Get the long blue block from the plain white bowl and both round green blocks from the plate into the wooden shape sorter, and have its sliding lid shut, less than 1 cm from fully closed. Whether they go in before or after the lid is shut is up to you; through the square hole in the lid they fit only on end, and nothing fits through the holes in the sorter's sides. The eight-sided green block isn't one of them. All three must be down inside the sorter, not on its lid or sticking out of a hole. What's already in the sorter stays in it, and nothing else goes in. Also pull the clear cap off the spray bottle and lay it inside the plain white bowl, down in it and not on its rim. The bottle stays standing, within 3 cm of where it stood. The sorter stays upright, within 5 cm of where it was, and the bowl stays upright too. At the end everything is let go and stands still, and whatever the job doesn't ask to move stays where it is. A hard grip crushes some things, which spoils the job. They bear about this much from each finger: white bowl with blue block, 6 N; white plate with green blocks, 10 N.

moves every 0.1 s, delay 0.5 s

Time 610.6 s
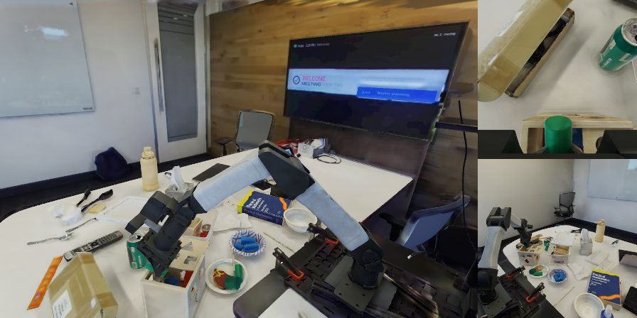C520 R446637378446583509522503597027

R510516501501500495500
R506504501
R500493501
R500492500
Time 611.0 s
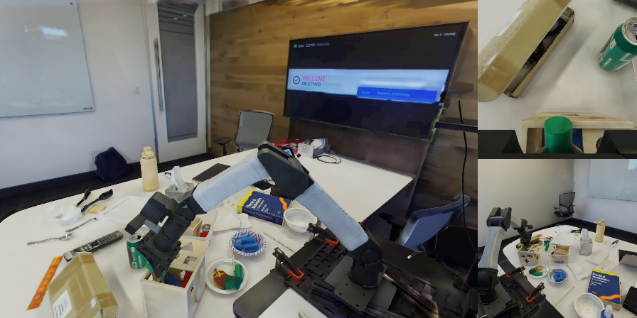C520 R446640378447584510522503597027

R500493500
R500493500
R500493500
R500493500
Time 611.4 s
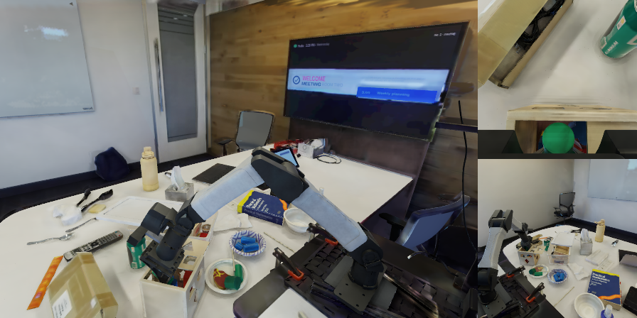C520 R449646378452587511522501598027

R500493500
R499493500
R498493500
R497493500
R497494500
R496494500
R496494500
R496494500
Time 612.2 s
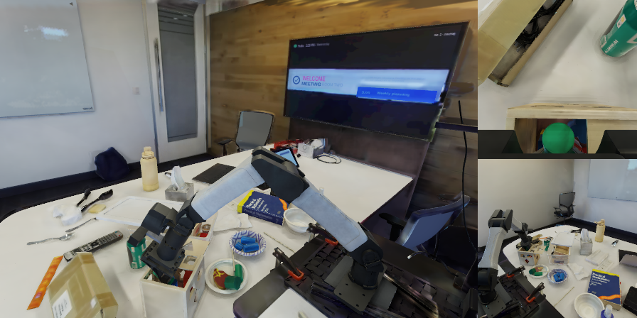C520 R449646378452587510522500598027

R496494500499500502514
R496494500499500502511
R496495500500500502507
R497496501
R498499500
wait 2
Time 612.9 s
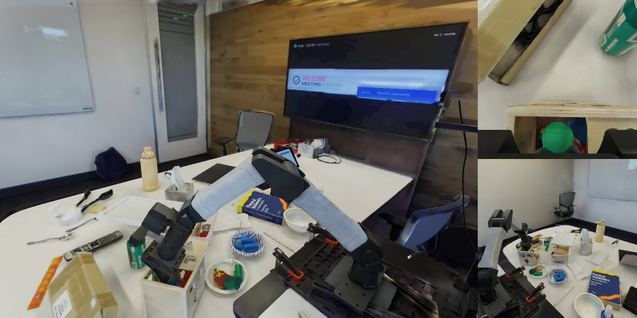C520 R450646378452587510522500598036

R498492500500500502500
R497484500500500503500
R502474500
R507467500500500501500
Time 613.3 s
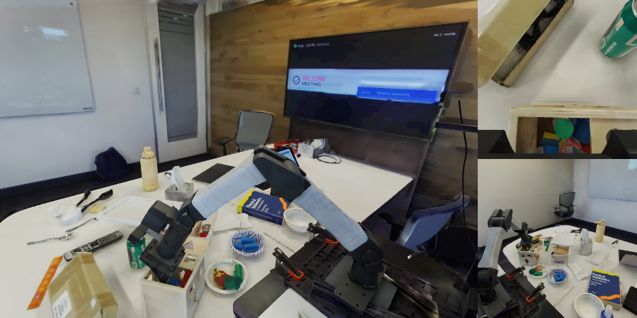C520 R449645378451587510522501598036

R518464504498505499500
R525464508497511499500
R531475509496517499500
R533485513495522499500
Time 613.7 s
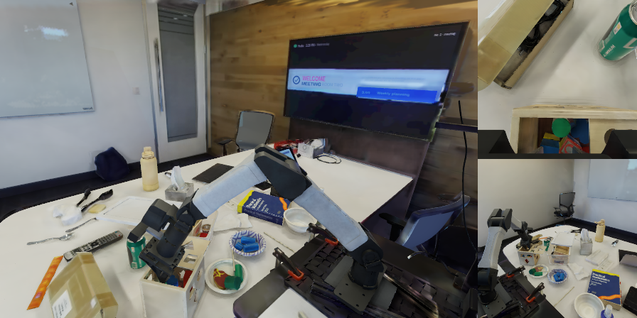C520 R448641378449585510522501598036

R535496516495525498500
R537503516495527497500
R537506515495527498500
R535505514495527498500
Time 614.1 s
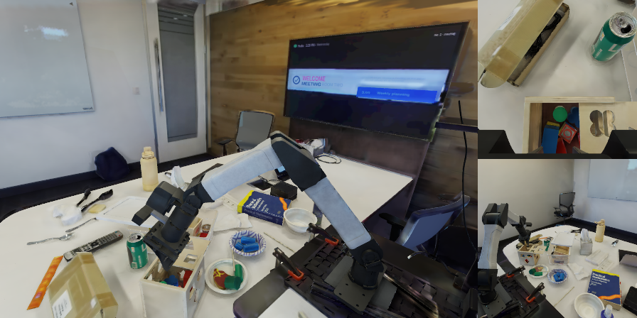C520 R454629378449586511525503597036

R533506515495527499500
R531507515495527500500
R533510515495528500500
R533512514495528500500
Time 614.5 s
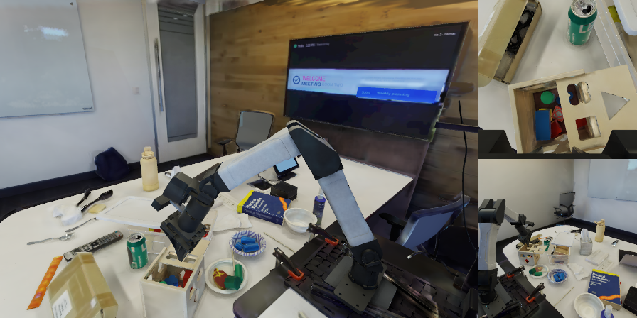C520 R464625381453587517546507588036

R532514513495527499500
R532515513495527499500
R532516514495527500500
R532516514495527500500
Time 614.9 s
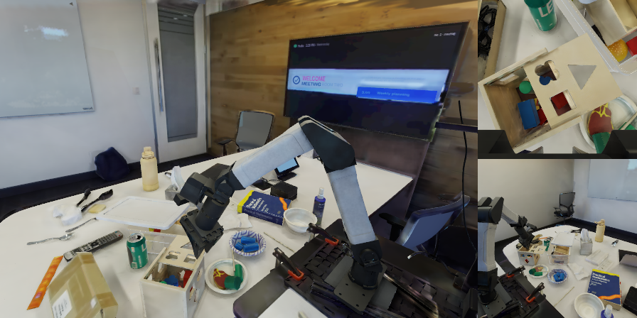C520 R477626385460589524569512571036

R532517513495527500500
R530516512496525500500
R522512509497519499500
R518511509498517499500
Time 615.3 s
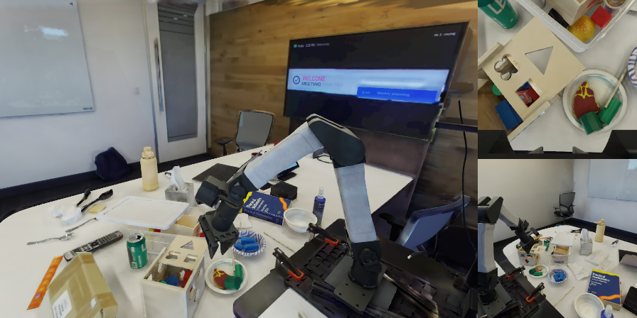C520 R488630388468591528585514551036

R516510508498515500500
R518510508498515499500
R517510508498513499500
R511507507499510499500
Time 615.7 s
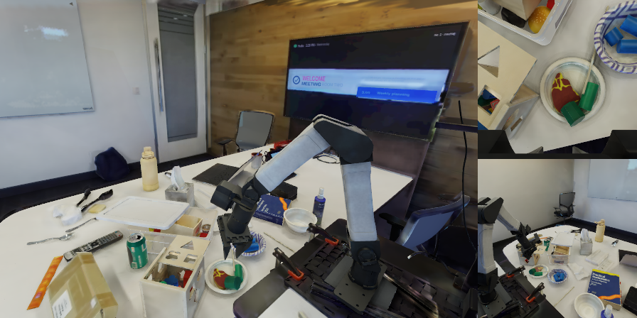C520 R497634391475592530594516531036

R509508506499508499500
R508509505499507498500
R510510505499507498500
R510512505499507497500
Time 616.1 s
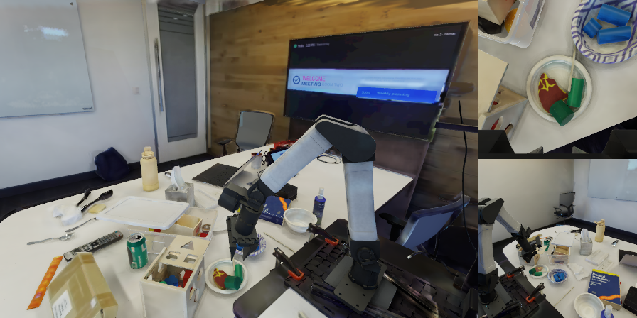C520 R501636393479593530597517518036

R510512505499507497500
R508511504499505497500
R508510504499504497500
R507510503500503497500
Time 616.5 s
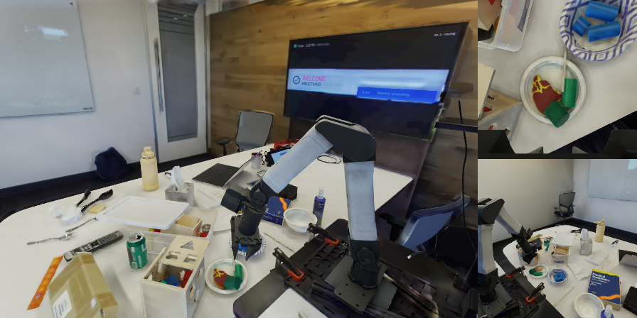C520 R503637394480593531598517511036

R507510503500502497500
R507510502500502496500
R506509502500502496500
R506509502500502497500
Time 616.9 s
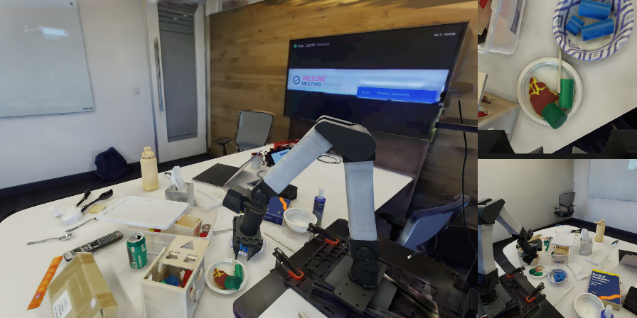C520 R504638395482593531598517506036

R505509501499501497500
R505507500
R503504499
R501502500
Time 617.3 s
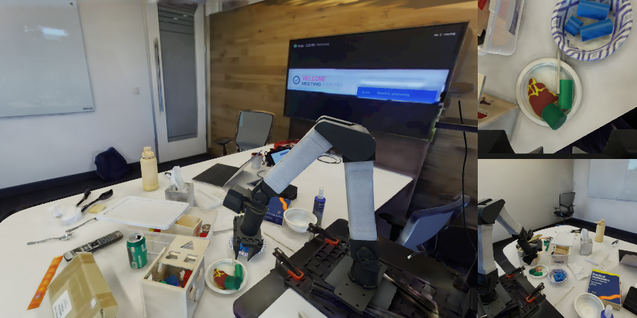C520 R505638395482593531598518505036

hold
hold
hold
hold
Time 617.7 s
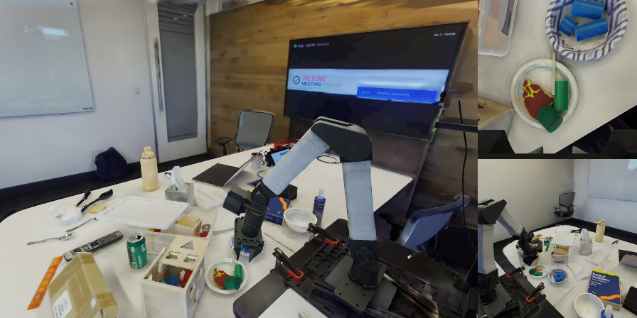C520 R506640396484594531599515504036

hold
R496510505503500500500
R493521512506501500500
R494531516509502498500
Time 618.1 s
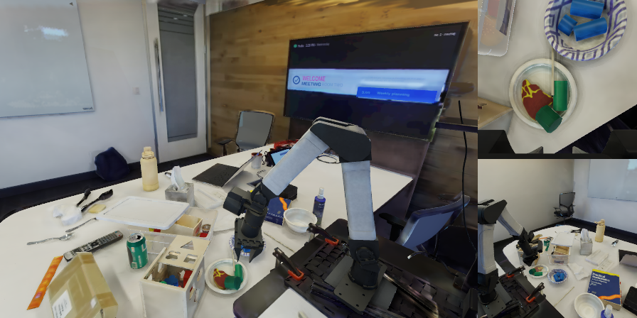C520 R506640396485594531599515504036

R499532516509502497500
R500527514509502497500
R500521512508502497500
R499513509506501498500
R498510508505501499500
R496508507505500500500
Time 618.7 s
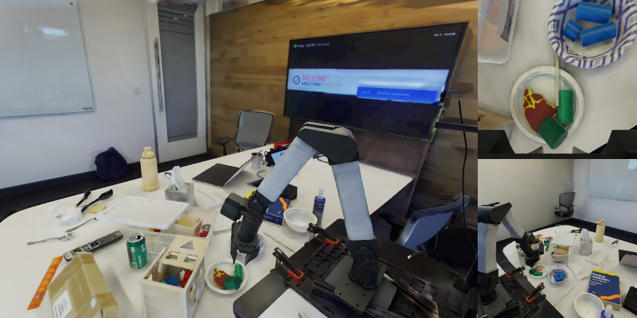C520 R503649400484591537599516503036

R496508506505500500500
R497508505504500499500
R498507504504500500500
R497506504504500500500
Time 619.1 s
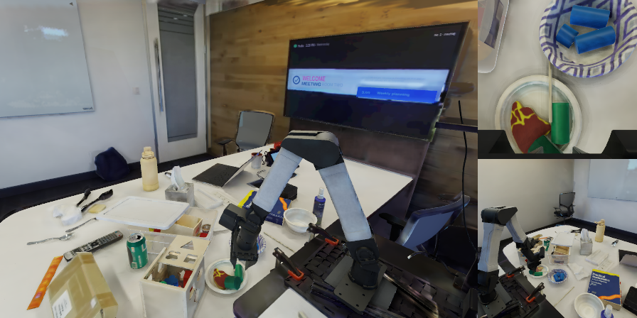C520 R504655403487589543599514502036

R497506504504500500500
R498505503
R498503502
R497500501
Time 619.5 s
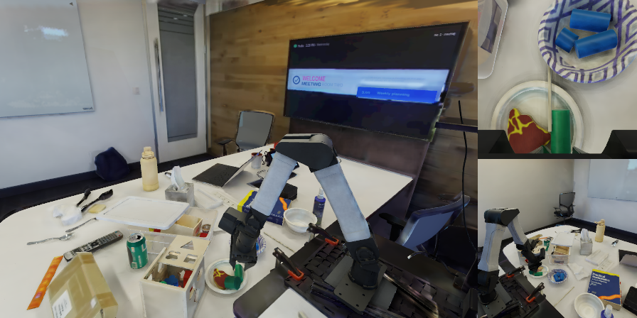C520 R503658405487588546599513502036

R495499500
R496499500
R496499500
R496499500
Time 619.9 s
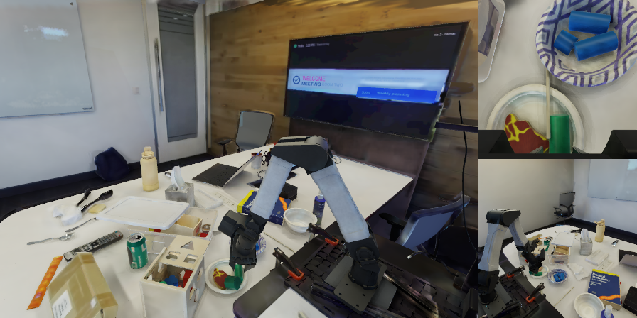C520 R504661406488587549599513501036

R497499500
R496499500
R496499500
R496498500
R496498500
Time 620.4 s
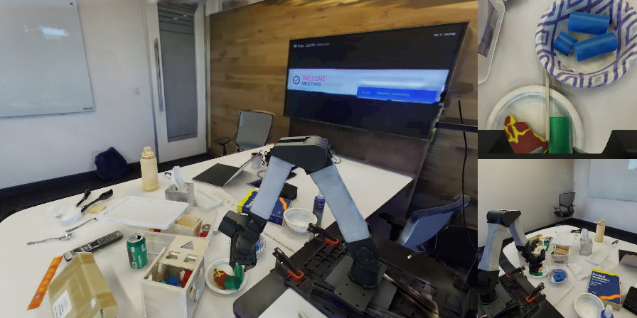C520 R504661407488586549599513501036

R496498500
R496498500
R498499500
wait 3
R500505498
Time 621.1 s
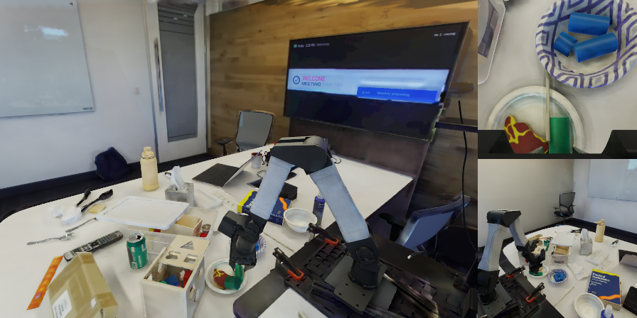C520 R503661407488586550599513501036

R500510497
R501513496
R503513497
R502508498
R501507499
R501508500
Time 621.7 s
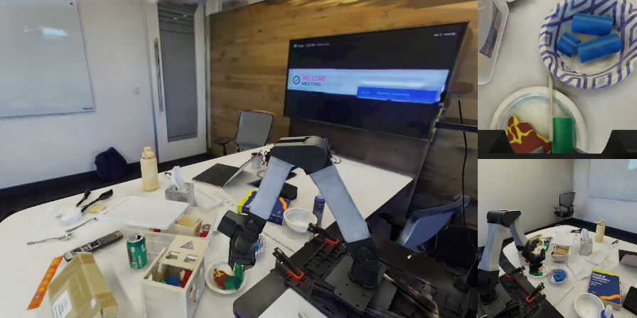C520 R502661407487586550599514502036

R502509500
R502510500
R502507500
R502504500
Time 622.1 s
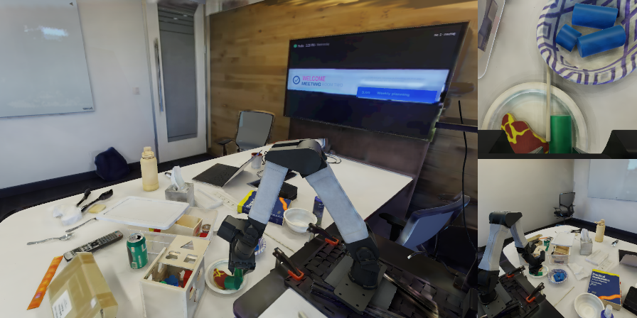C520 R502664406487586549599513503036

R502502500
R502503499
R502503499
R503503499
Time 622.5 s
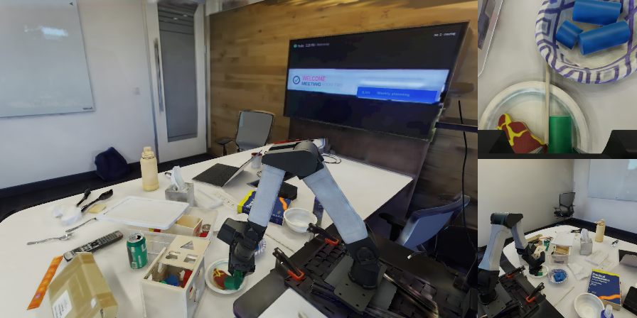C520 R502667406487586550599514503036

R503502499
R503502499
R502502499
R502502499
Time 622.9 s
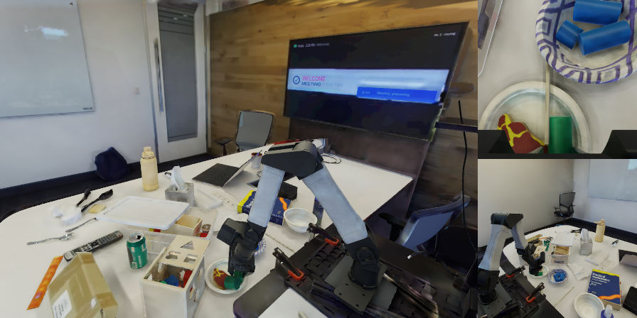C520 R502667406487586550599514503036

R502502499
R502501499
R502501499
R502501499
R502501499
R502501499
R502501499
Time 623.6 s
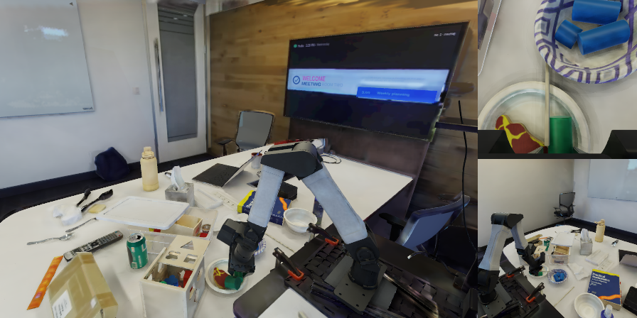C520 R502667406487586550599514502036

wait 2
R502501499
R502501499500499499495
R501501499500499499495
R502501499499499499490
R501500500499499500490
R501500500500499500495
R501500499500500500490
R501500499499500500495
R501500500499500500495
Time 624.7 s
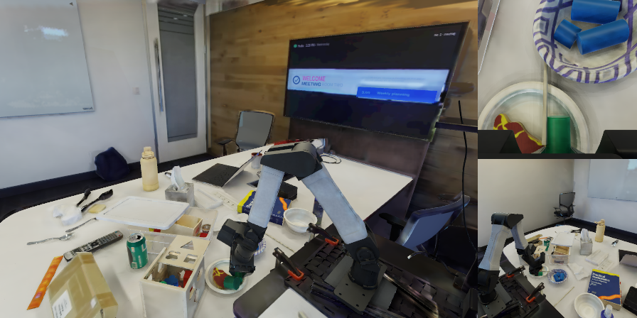C520 R503667406487586550599513502029

R497493501500500501495
R493486502501500503505
R493481502501500503500
R493475502501500503500
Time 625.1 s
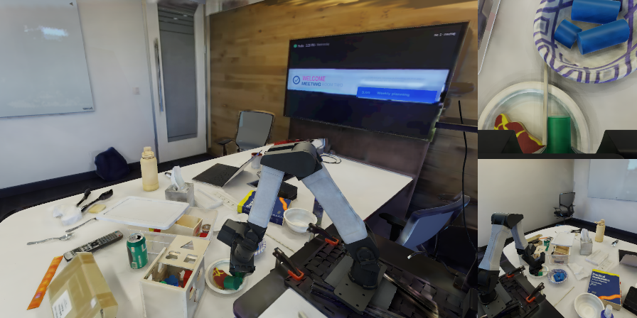C520 R502667406487586550599514502027

R494461503501498503500
R492448505502495504500
R483441507503492507500
R475441508504489508500
R474445507504488507500
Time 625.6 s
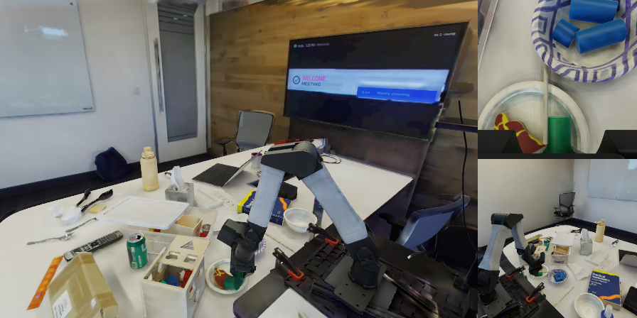C520 R504667405489586549599512502027

R474446506504487507500
R469440504504483508500
R465433500505478508500
R462434496505475507500
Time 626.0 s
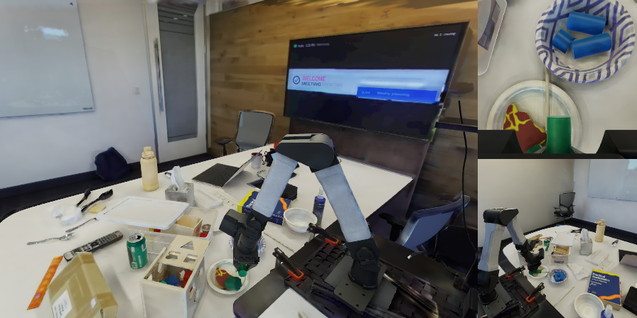C520 R505656404488587548599510507027

R460438491505473506500
R460445487504472506500
R462450486504472505500
R463459484504472504500
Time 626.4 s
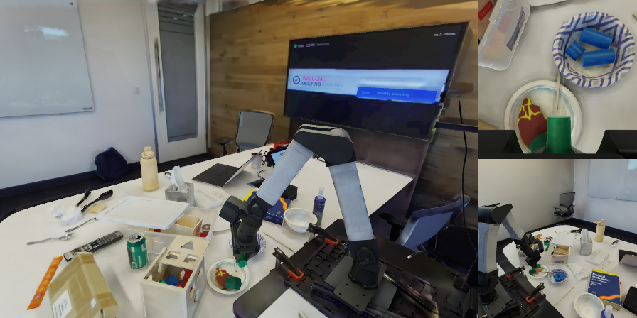C520 R503644403482587546597508522027

R463467483503472502500
R462469481503472503500
R461472481503472503500
R463478479503472502500
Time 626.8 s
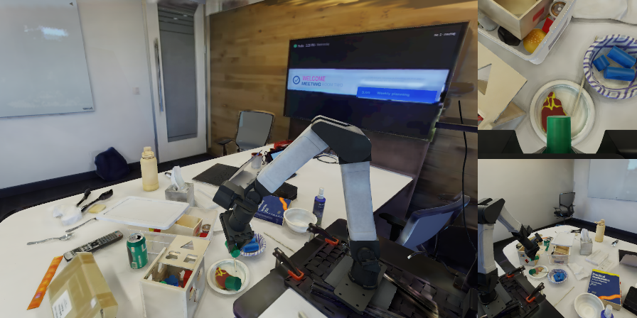C520 R496633398472587540588507547027

R464482478502472501500
R463483477502472501500
R463483478502474502500
R470484484502480503500
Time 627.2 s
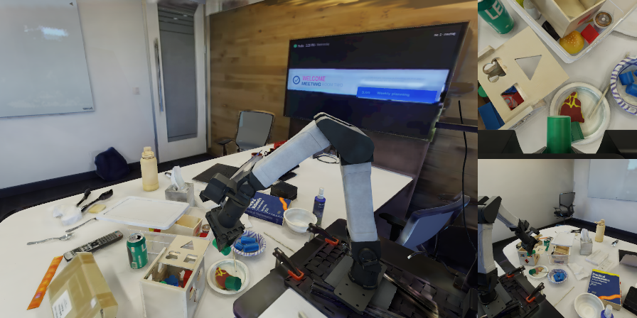C520 R488627393464587534575506566027

R473485487502483503500
R476486489502485503500
R475486489502486503500
R477485489501487503500
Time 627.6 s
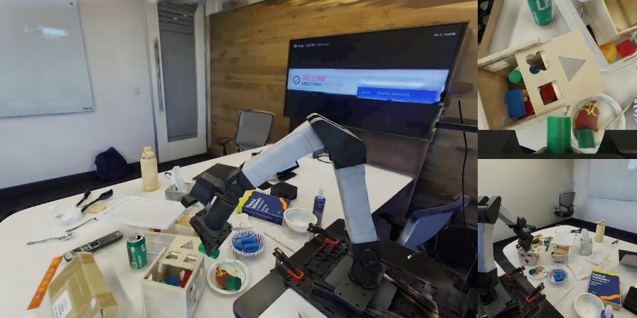C520 R479625384458588522552503586027

R479485491501489504500
R481486492501490504500
R482488492501491503500
R483489491501491503500
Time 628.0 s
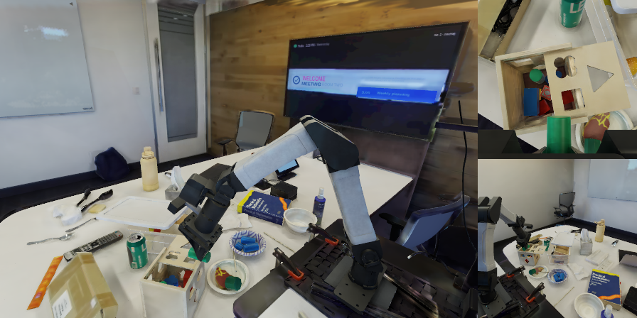C520 R475625380457588517540502592027

R483489491501491503500
R485488494501493503500
R485487496501495504500
R486486498501497504500
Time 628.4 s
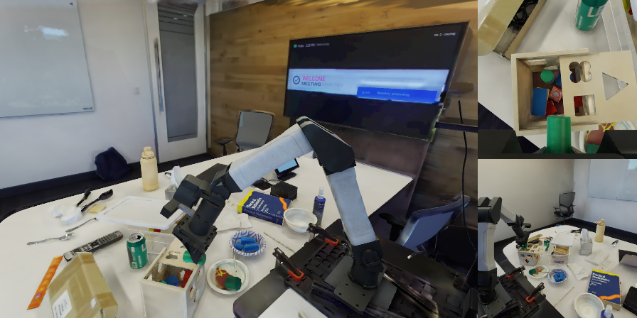C520 R472625377456589512530501596027

R487486498501498505500
R487486499500498505500
R487486499500498505500
R488487499500499504500
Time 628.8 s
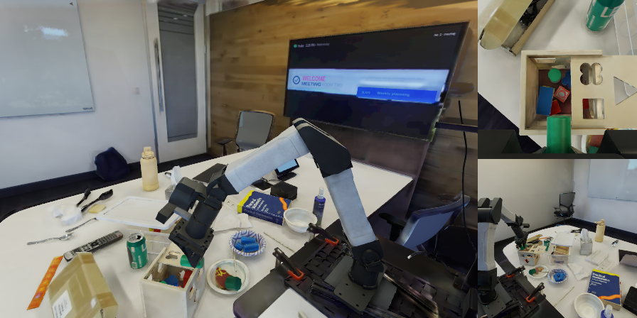C520 R471626375457590510524501597027

R492491499500499503500
R497495499
hold
hold
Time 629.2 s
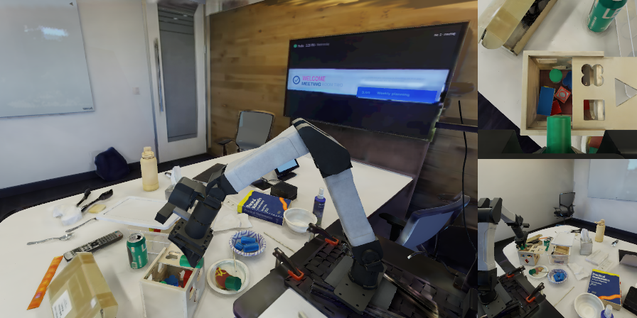C520 R470625375456589509523501597027

hold
R492506500500501503500
R482513499499502506500
R477526500499502506500
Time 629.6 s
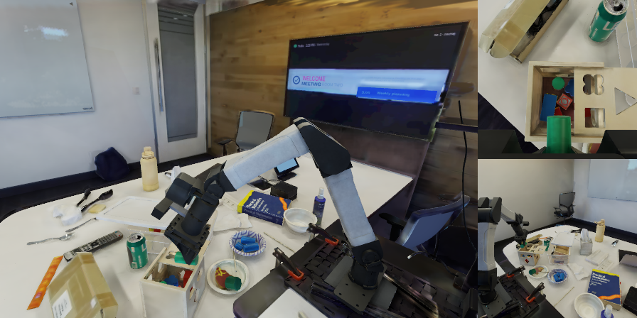C520 R468623375454588509522501598027

R483539499498502502500
R487541499498502500500
R493528499498503500500
R497522499498503500500
R499519500499502499500
R502523500499502498500
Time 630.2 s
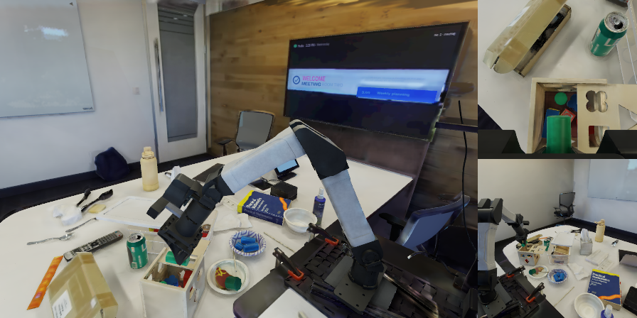C520 R461625375446584509521503598027

R504525500499502496500
R504522500499502497500
R503516500499502498500
R502514500
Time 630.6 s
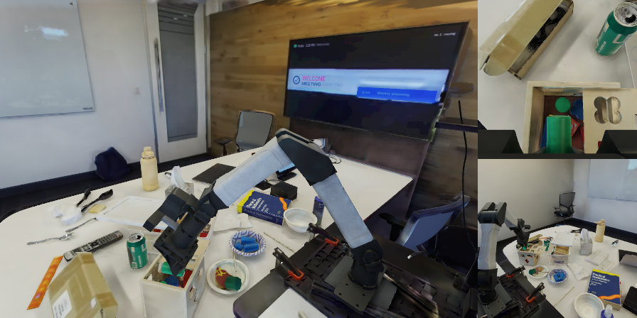C520 R458633375445583509521503598027

R503515500
R504518500499502497500
R507521500499502496500
R506518500499502496500
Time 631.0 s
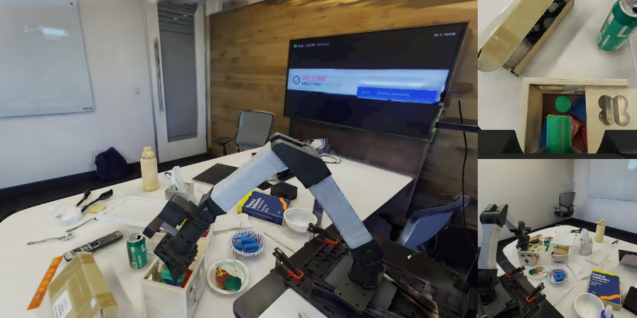C520 R458639375447584509521503598027

R505513500499502497500
R503508500
R503507500
R503507500
